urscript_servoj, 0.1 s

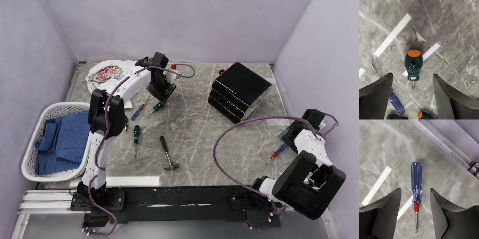R joints -37 73 39 -24 9 12, 216 -481 72, 34 -42 -84, -77 -63 0, 47. L joints -26 135 119 -55 7 19, 456 77 71, 25 -26 -93, -72 -70 0, 62. Camera -123 9 860, 50 -2 -86, -2 -100 2
servoj([-0.6402, 1.2775, 0.6748, -0.4135, 0.1517, 0.2106]) # right
rq_move(111) # right
servoj([-0.4522, 2.3560, 2.0848, -0.9543, 0.1266, 0.3302]) # left
rq_move(65) # left

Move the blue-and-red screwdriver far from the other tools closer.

servoj([-0.6346, 1.2924, 0.6316, -0.3563, 0.1539, 0.2152]) # right
servoj([-0.4473, 2.3602, 2.0404, -0.9071, 0.1433, 0.3552]) # left
rq_move(68) # left
